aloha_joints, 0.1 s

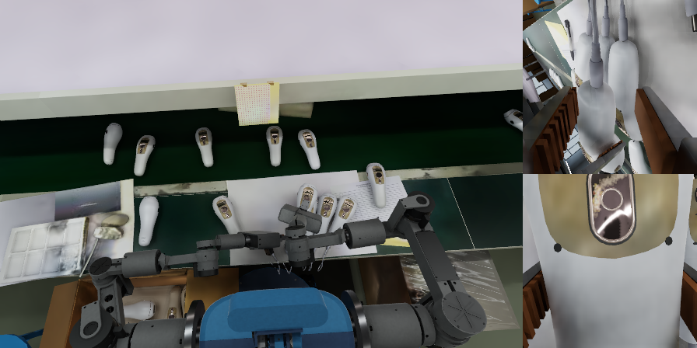R joints -13 92 -94 -131 -106 -65, 379 -138 96, 47 -22 -85, -41 -91 0, 52. L joints 26 66 -110 -51 31 100, 290 -59 102, 16 -84 -53, 32 55 -77, 30. Camera 22 14 1124, 46 -1 -89, -6 -100 -2
[0.455, 1.155, -1.926, -0.898, 0.539, 1.737, 0.44, -0.226, 1.603, -1.637, -2.286, -1.856, -1.126, 0.76]

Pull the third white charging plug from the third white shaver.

[0.459, 1.198, -1.909, -0.859, 0.551, 1.704, 0.44, -0.226, 1.603, -1.637, -2.286, -1.856, -1.126, 0.16]
